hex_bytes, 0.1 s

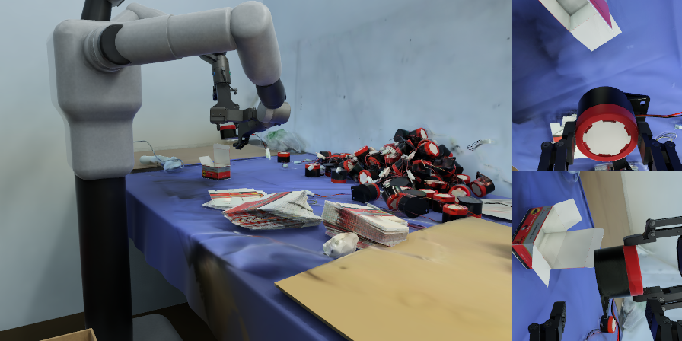R -60 144 1408, -42 30 85, 2 -94 34, 67. L -92 128 1471, 12 97 -22, 98 -8 20, 51. Camera 314, 0 18 98, 100 0 0

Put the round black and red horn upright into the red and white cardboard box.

7EE7E182081E8098541388128007F67EA8187A6DB3
